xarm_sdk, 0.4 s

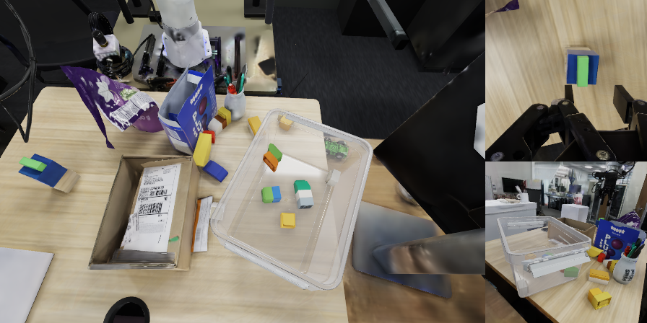R 530 -256 216, 2 2 -100, 95 -32 1, 46. Camera 753 194 554, -46 1 -89, 1 100 1
arm.set_servo_cartesian([529.9, -255.6, 215.8, 179.5, -1.5, 71.6])
arm.set_gripper_position(444)

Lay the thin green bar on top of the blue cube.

arm.set_servo_cartesian([528.9, -259.8, 209.8, 180.0, 0.0, 72.0])
